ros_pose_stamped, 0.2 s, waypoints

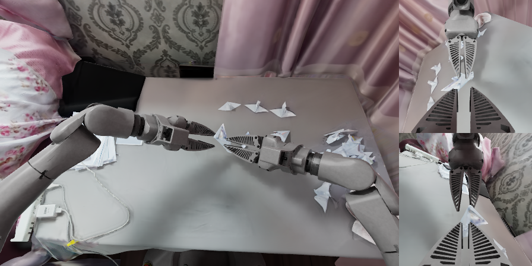R 534 -86 99, 43 79 -44, 85 -19 50, 13. L 540 -27 108, 16 -77 -62, -84 22 -49, 27. Camera 236 -21 716, 48 5 -88, 3 -100 -4
right_pose: {position: {x: 0.5343, y: -0.0862, z: 0.0985}, orientation: {x: -0.575, y: -0.624, z: -0.513, w: 0.127}}
right_gripper: {position: 0.0126}
left_pose: {position: {x: 0.5402, y: -0.0273, z: 0.1085}, orientation: {x: 0.472, y: -0.767, z: 0.409, w: 0.148}}
left_gripper: {position: 0.0272}

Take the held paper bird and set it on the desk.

right_pose: {position: {x: 0.5344, y: -0.0862, z: 0.0987}, orientation: {x: -0.575, y: -0.624, z: -0.514, w: 0.127}}
right_gripper: {position: 0.0117}
left_pose: {position: {x: 0.5428, y: -0.0379, z: 0.1032}, orientation: {x: 0.469, y: -0.767, z: 0.412, w: 0.148}}
left_gripper: {position: 0.0282}
